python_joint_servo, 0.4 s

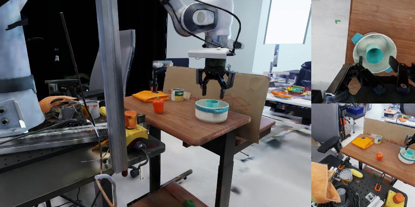R joints -4 37 -17 -103 15 138 -43, 616 -214 85, 0 0 -100, -24 97 0, 68. Camera 17 -674 268, 56 78 -28, 81 -58 0
arm.servo_j([-0.065, 0.638, -0.294, -1.804, 0.262, 2.414, -0.742])
arm.gripper.move(0.068)

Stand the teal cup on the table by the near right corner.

arm.servo_j([-0.077, 0.694, -0.281, -1.776, 0.276, 2.442, -0.749])
